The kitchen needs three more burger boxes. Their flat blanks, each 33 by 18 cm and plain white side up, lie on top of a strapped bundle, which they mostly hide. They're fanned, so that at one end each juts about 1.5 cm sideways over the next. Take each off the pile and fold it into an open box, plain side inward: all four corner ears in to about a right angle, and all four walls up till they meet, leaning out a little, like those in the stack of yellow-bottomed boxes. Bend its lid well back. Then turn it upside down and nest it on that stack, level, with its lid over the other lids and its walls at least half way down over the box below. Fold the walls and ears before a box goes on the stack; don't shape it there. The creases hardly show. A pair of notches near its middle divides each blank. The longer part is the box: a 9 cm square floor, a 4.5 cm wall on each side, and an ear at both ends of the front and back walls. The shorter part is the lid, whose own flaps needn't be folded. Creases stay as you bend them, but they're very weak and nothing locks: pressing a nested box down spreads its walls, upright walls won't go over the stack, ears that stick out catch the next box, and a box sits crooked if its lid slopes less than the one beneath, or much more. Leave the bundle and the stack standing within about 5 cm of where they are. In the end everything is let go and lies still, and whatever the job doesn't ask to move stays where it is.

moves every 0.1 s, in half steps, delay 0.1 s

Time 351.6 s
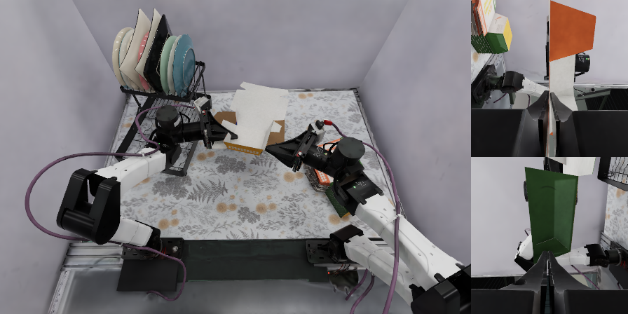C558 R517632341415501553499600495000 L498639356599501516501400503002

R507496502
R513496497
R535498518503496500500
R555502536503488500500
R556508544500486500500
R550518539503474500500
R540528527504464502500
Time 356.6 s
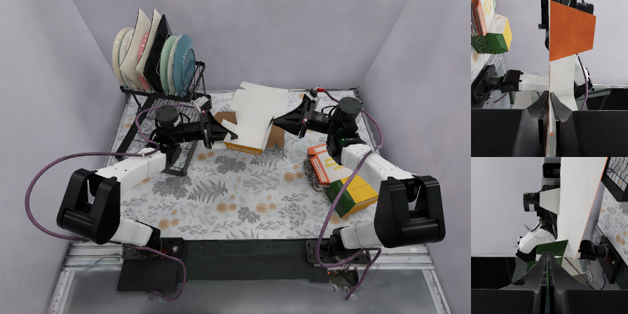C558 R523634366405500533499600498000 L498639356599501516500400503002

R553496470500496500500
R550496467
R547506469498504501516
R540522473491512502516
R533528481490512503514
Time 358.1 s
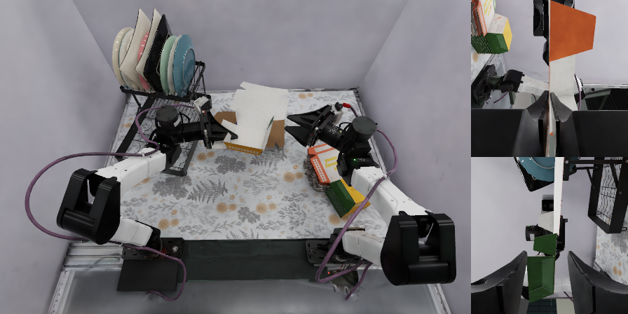C558 R534637367424500565498600498045 L498639356599501516500400503002

R512522506496514501500
R508522501496508501500
R506522495
R504520492
R501514492
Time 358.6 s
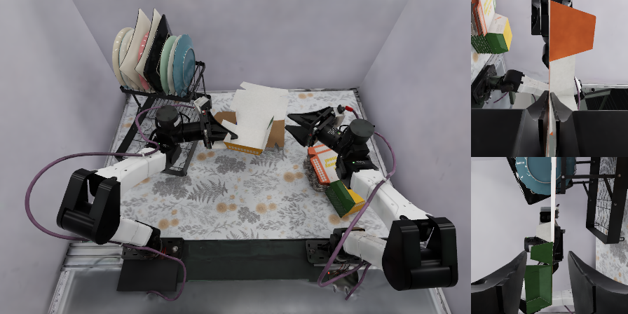C558 R535639369429501571498600496045 L498639356599501516500400503002

R502502493
R501492494
R499492496
R499492498
R500496500
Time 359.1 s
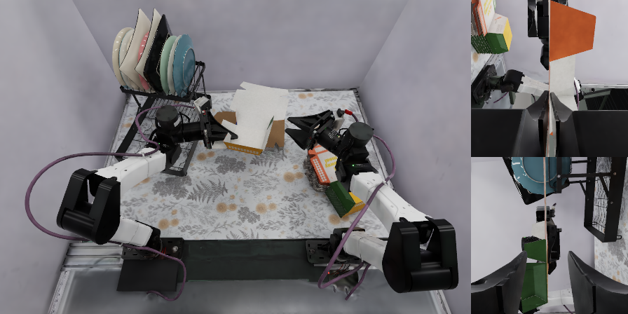C558 R535640368430502571498600496045 L498639356599501516500400503002

hold
hold
hold
hold
hold
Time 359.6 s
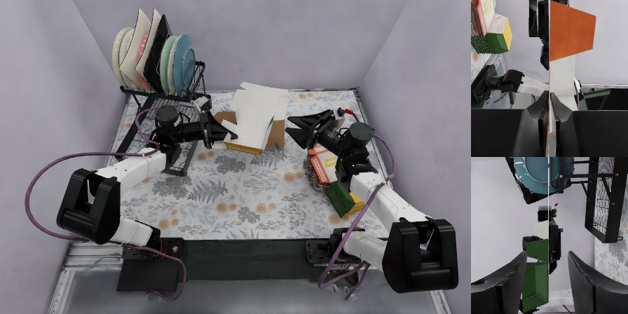C558 R535639368430501571498600497045 L498639356599501516500400503002

hold
R497496487498494501494
R496490473500488500494
R488480450500482500489
R482474430500476500489
R470476416497472500489
R467486411492472499489
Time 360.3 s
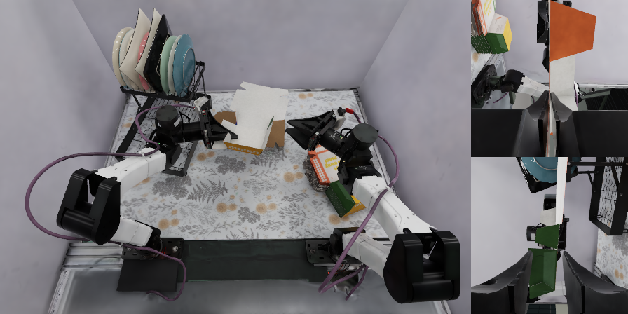C558 R534635362425497566497600501031 L498639356599501516500400503002

R459500417489472499489
R451508421486474499489
R451514437486478499489
R454516452485482497490
R462518469486488499492
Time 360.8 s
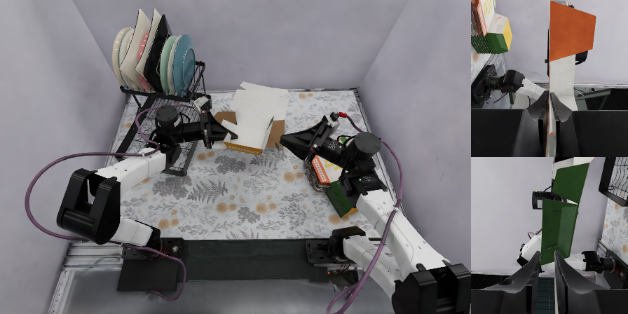C558 R526630346415496553497600503013 L498639356599501516500400503002

R471518483487494497494
R475518497490500498495
R475518507490502498500
R479516512492504496500
R481514515493504498500
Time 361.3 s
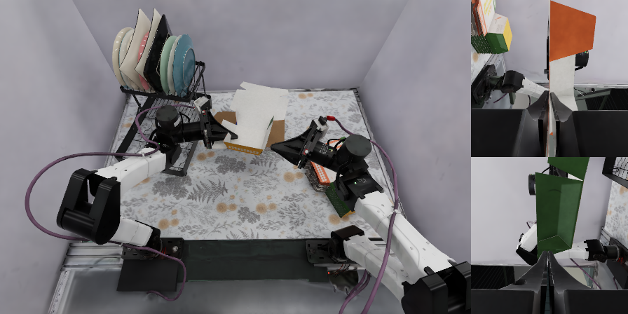C558 R519631342412498547497600499000 L498639356599501516500400503002

R487508516494506499500
R489502514496506498500
R492498512
R493496511
R495494509
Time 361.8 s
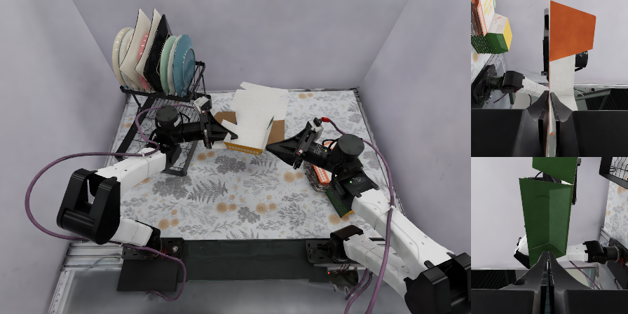C558 R517633343412500548498600497000 L498639356599501516500400503002

R495494509
R496494508
R496492508
R504492502
R513492497
R523492502
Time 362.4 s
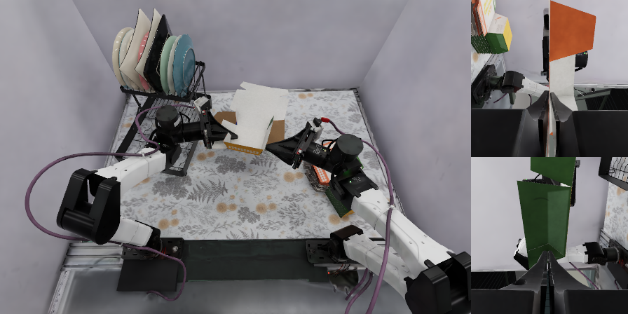C558 R517634343413500549498600496000 L498639356599501516500400503002

R532494508500504500500
R545500520500508500500
R551506528499508498500
R556512540499510498516
R557518549499512498516
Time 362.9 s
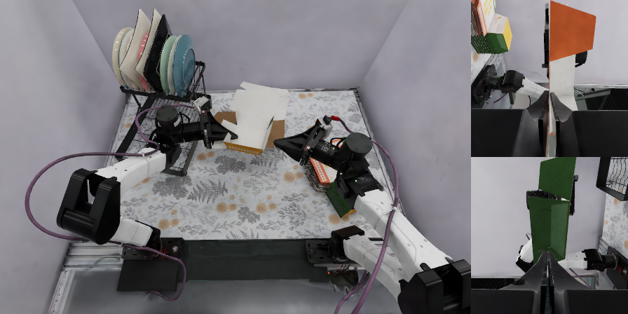C558 R524633348417500555497600497001 L498639356599501516500400503002

R549524558499512498529
R540522555500512500517
R528514544503508500512
R519508536504508499511
R515504531506510501510
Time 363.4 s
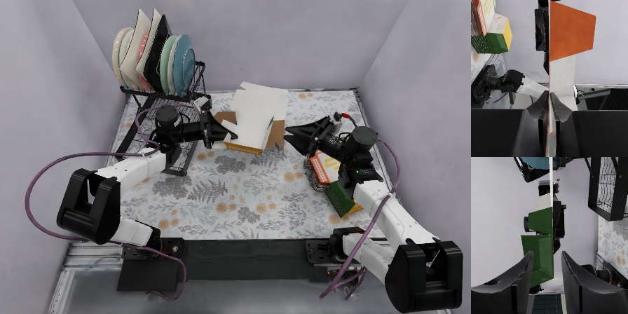C558 R532638359422502563497600493032 L498639356599501516500400503002

R512502531504510499507
R512502531504512499500
R513502528504512499500
R511498527504512499506
R510498525504510499506
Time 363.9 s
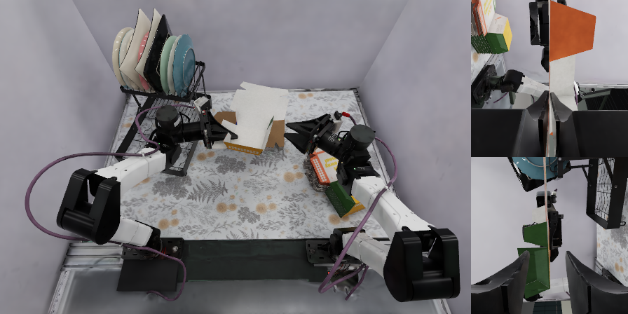C558 R533640363425502566497600494040 L498639356599501516500400503002

R509498527504510499500
R507498528504512499500
R505494522504510499500
R505490516504508499500
R503490510504504499500
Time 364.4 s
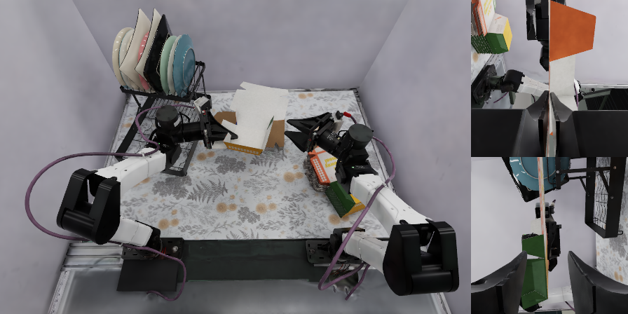C558 R535641366429503570497600493045 L498639356599501516500400503002

R501490507
R499490506
R499490506
R501490504
R500488503
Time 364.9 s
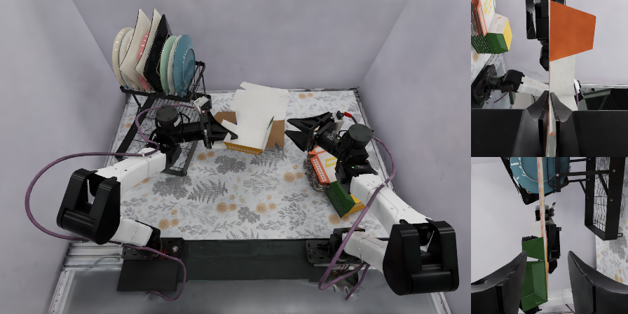C558 R535641367430503571497600493045 L498639356599501516500400503002

R500488503
R500488503
R498492501
hold
hold
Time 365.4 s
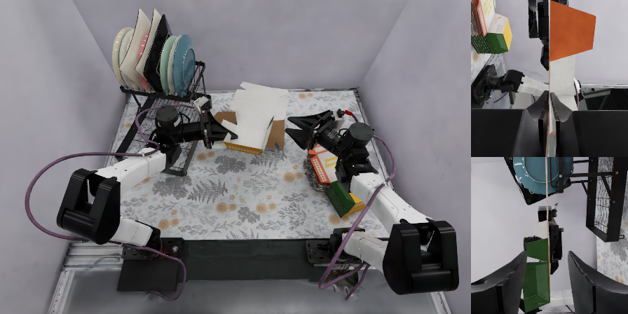C558 R535640368430502571497600495045 L498639356599501516500400503002

hold
R497502505500502500500
R490502510500504500500
R482502519503506500500
R477502526503510500500
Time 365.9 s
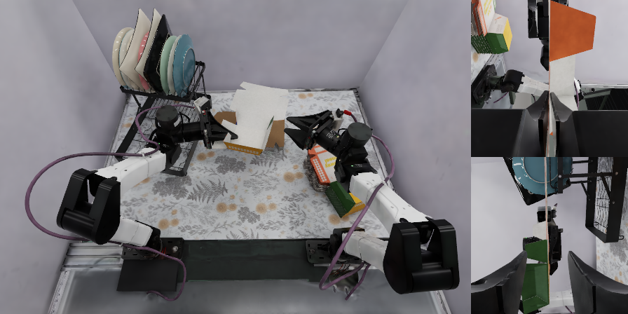C558 R534640368430502571497600495045 L498639356599501516500400503002

R475498533503512500500
R476496537503514500500
R477492542504514502496
R479494540504512502500
R487494531503510500500
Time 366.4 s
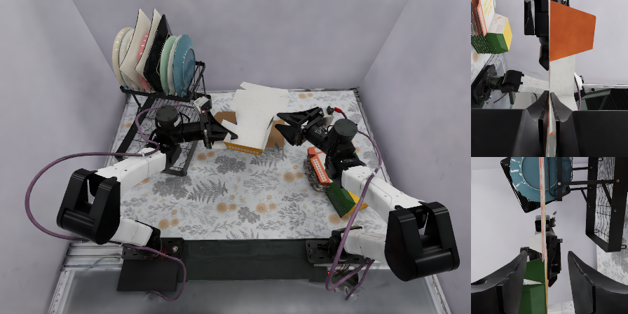C558 R527641374433502574498600495043 L498639356599501516500400503002

R489494527503508500491
R492490522503506500494
R489494522503504500493
R489498519
R490498516501502502494
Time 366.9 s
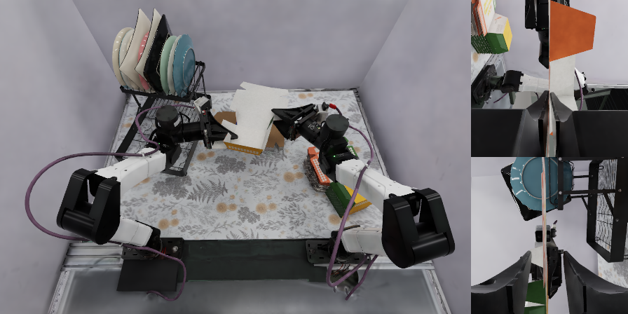C558 R524641378435502576498600496034 L498639356599501516500400503002

R490496516501502502494
R491494515
R494494512501502502490
R498494507501502502491
R500496503501502502489
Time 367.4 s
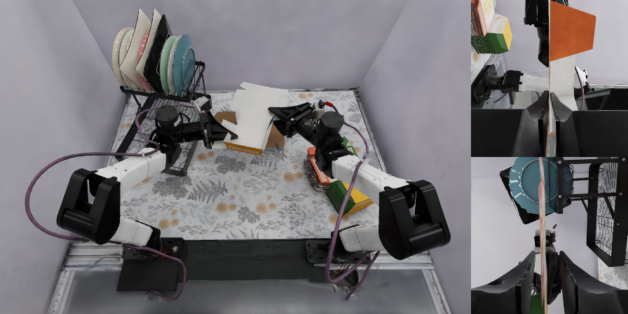C558 R522641381436502577498600496023 L498639356599501516500400503002

R500496503501500502491
R500496500501500502492
R500498500
hold
hold
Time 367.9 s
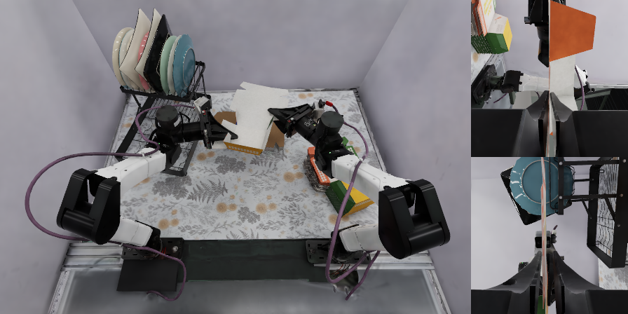C558 R522641381436501577498600496011 L498639356599501516500400503002

hold
R500500500500500500495
R500502500498500501495
R500502500498500501495
hold
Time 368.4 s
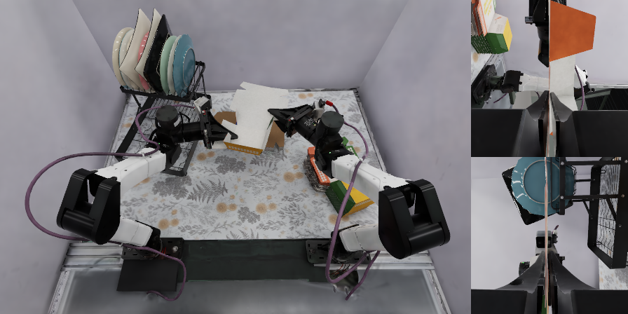C558 R522640381436500577497600497003 L498639356599501516500400503002

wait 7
R500496500
R500488500 L500500500502500499500
R499474496 L500500500506500498500
R499462493 L500500500509500498500
R499448486 L500500500512500496500
R497436477 L499502498515500496500
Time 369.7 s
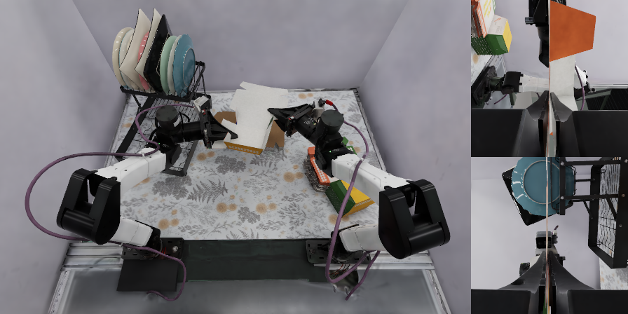C558 R522639382436501577497600496002 L498638356599500517500400501002

R494432467 L499506498515500496500
R491438461 L500510500513500497500
R491454466 L501514502509500498500
R490468469 L500512503509500498500
R490478472 L500512503509498498500
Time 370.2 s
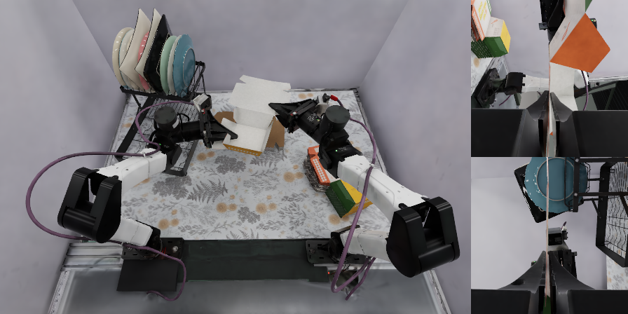C558 R522630378437499578497600498002 L498637356599497515497400493002

R489482470 L500510503509498498500
R490482472 L500508503509498498500
R490482472 L500508503506498498500
R490486472500496497500 L500508503506498498500
R490488472 L500506503506498498500
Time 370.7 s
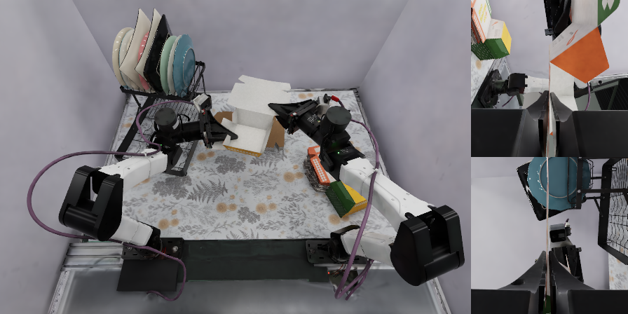C558 R521628375438500578497600498002 L498638356599495514497401490002

R490490472 L500506503506498498500
R491490473 L500504503
R492494478 L500504503
R495496481
R496496485
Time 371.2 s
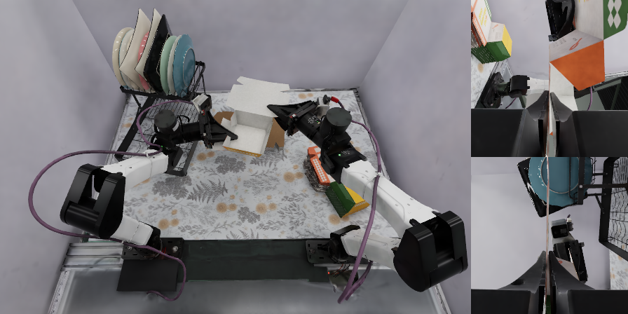C558 R520627373437500578497600498002 L498638356599493515495401486002

R496498485
R496498485
R496496485
R497498487
R498498491
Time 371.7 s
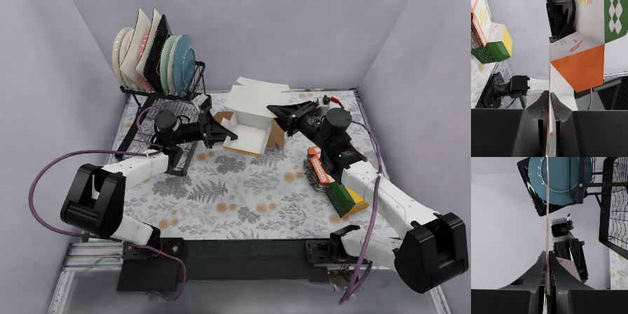C558 R520626372437500578497600497002 L498638356599493515495401486002

R500500497
R502500499
hold
hold
L500500500500500500517
L500500500500500500517
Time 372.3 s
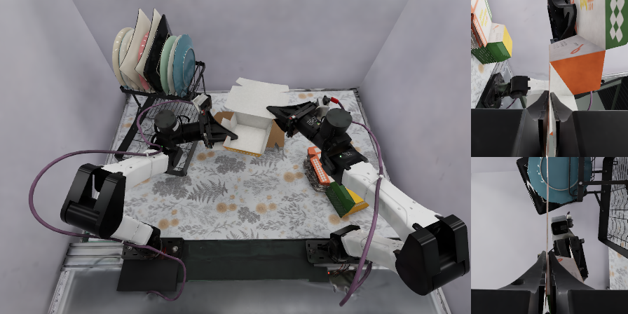C558 R519626371437500577498600497002 L498638356599493515495401486002

L500500500500500500515
hold
R503502503
R503502503
hold
L493504498
L485508497
L471508495500498500506
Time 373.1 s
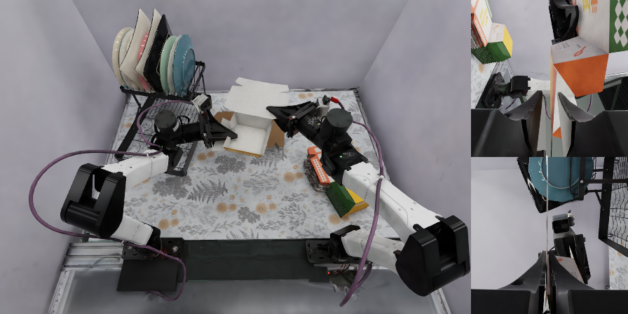C558 R519626371436500577498600498002 L497639356599494515496401487018

L461502493502496499506
L445496486504496499508
L431488476506496498500
L421482469507496497508
L418484466507496497505
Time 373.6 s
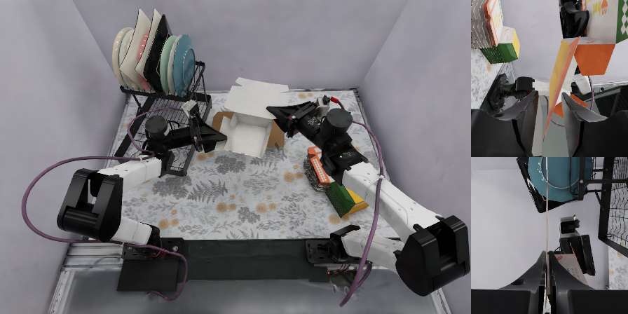C558 R519626371436500577498600498002 L488643357597496523498400491028

L438496471506496498489
L457508478506498498489
L483514488506500498489
L499518496506500498490
L522502521506498498494
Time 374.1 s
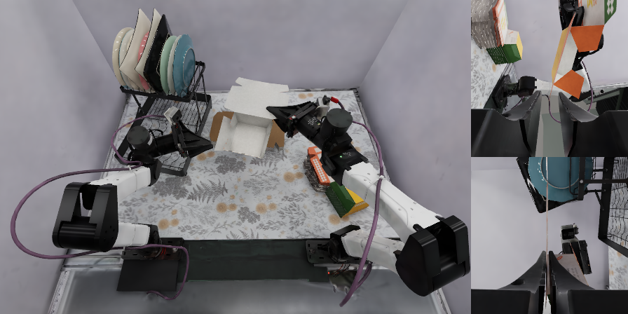C558 R519626371436500577498600498002 L478646355596494528497401490018

L541488544506498498492
L538476544506496498494
L539458548512496498495
L532452546510494500496
L532446530507496499500
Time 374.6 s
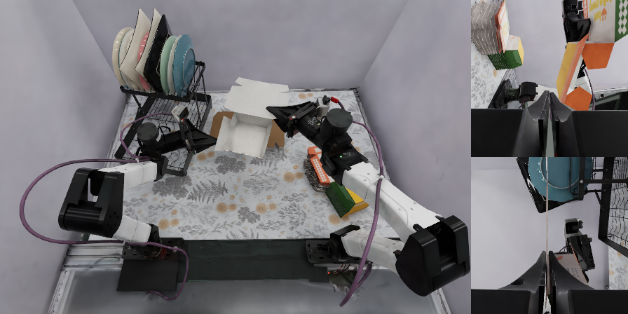C558 R519626371436500577498600498002 L483647360595494529497401490001

L528444516
L518444503
L509438498
L509430495509500498504
L512430493510500500500
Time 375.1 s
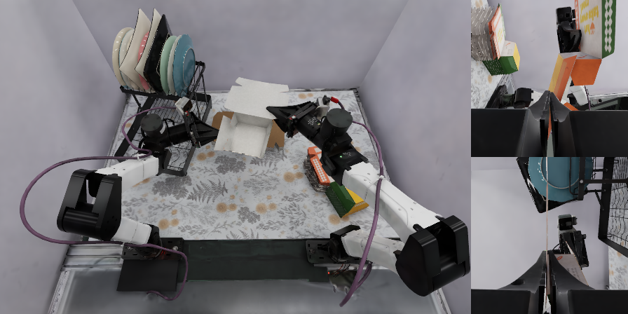C558 R519626371436500577498600498002 L486641363595495531497400491000

L517440492507502499500
L518446491507502499500
L512456493507500499500
L509462495507500499500
L505464496509500498500
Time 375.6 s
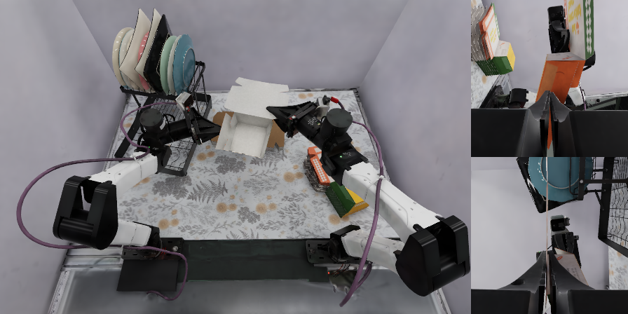C558 R519626371436500577498600498002 L488637362595495530498400492000

L505464496512500498500
L505462496512502498500
L505462496512502498500
L503466495512502498500
L502476493509502498500
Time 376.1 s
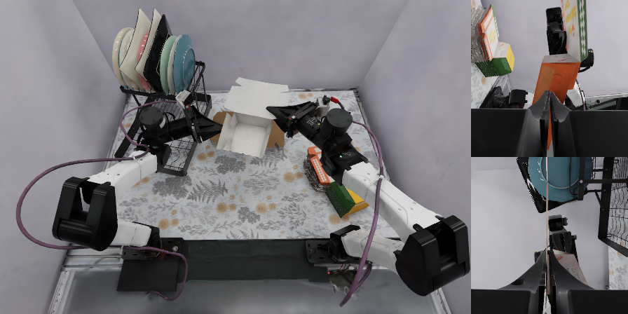C558 R519626371436500577498600498002 L489634362595495530498401490000

L502492496
hold
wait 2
L503504503509500498500
L507504505520500496500
L509506505531500493500
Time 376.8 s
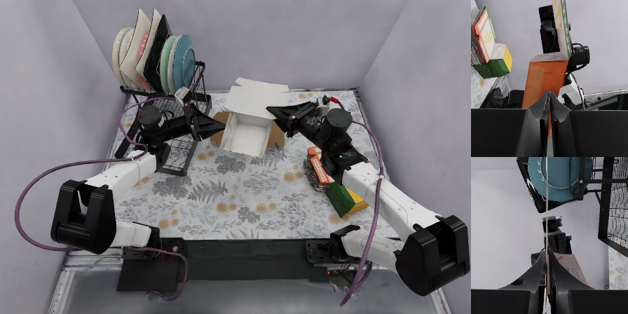C558 R519626371436500577498600498002 L489631361595492530497401486000

L511508507536500491500
L508508504528498493500
L504506499519498495500
L503506495510496497500
L502510496
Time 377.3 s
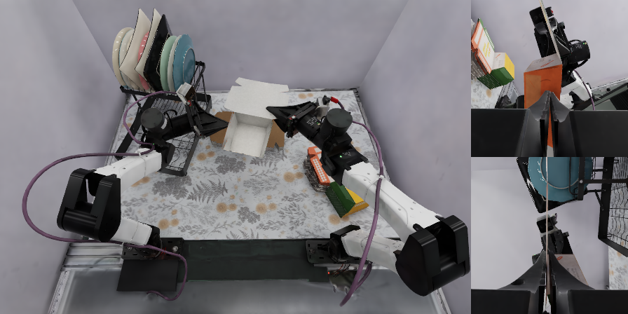C558 R519626371436500577498600498002 L491630362595484526493405470000

L502514496
L500516497
L499516498
L499518498
L497518500
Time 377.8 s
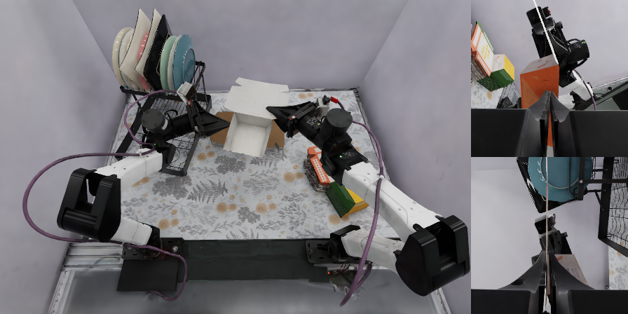C558 R519626371436500577498600498002 L492630362595483526492406468000

L496518498
L497514500
L499508498
hold
hold
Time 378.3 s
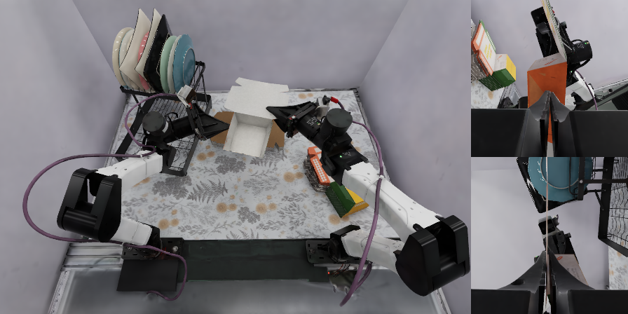C558 R519626371436500577498600498002 L492632362595484528493405469000

hold
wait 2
L488500494
L478502492
L472516487
L469528484
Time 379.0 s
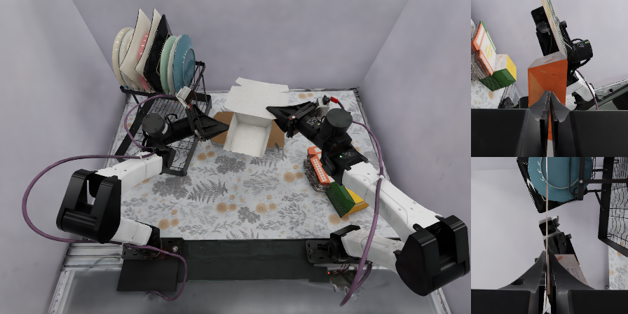C558 R519626371436500577498600498002 L491632361594483528493405468000

L473550476
L478564469
L495570465
L508572468
L525556474
